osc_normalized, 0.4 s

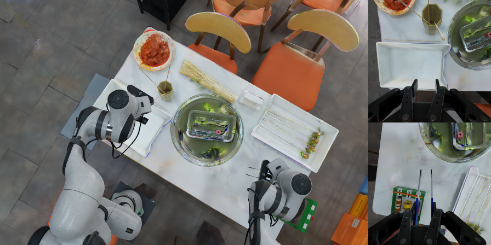R 490 -233 216, 2 -1 -100, 96 28 2, 41. L 400 431 279, -1 0 -100, 0 -100 0, 45. Camera 352 144 1475, 12 8 -99, 52 -85 0

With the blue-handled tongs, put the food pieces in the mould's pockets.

[0.304, 0.490, -0.095, 0.055, 0.013, 0.127, 0.11, 0.000, 0.000, 0.000, 0.000, 0.000, 0.000, -0.01]
